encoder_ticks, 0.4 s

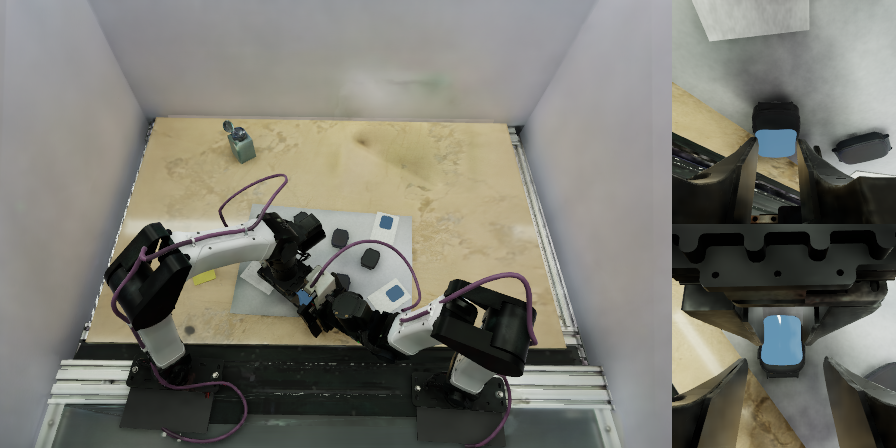R joints 68 93 21 47 13 5, 170 27 38, 53 74 -42, 81 -58 0, 65. L joints -47 100 64 -53 -1 -101, 188 56 42, 0 0 -100, 81 -59 0, 31. Camera -156 -34 966, 50 1 -86, 6 -100 2
2822,3109,2291,2583,2191,2107,65,1519,3191,2780,1444,2041,904,31

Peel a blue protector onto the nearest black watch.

2823,3165,2285,2645,2185,2108,66,1519,3191,2780,1444,2041,904,28
